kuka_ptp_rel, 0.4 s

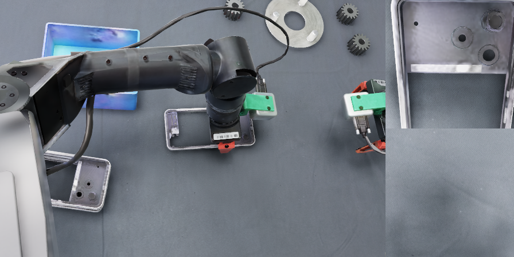R joints 21 128 -62 -16 -71 -22, 372 -252 64, -1 19 -98, 100 -2 -1, 93. L joints -17 166 -83 25 77 6, 396 10 25, 0 -18 -98, -100 0 0, 93. Camera 163 197 696, 31 -19 -93, -9 -98 17

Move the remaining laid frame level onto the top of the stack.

R: GRIP(94.0)
L: PTP_REL {A1 0.74, A2 0.09, A3 -0.55, A4 0.59, A5 -0.25, A6 0.23}
L: GRIP(91.3)
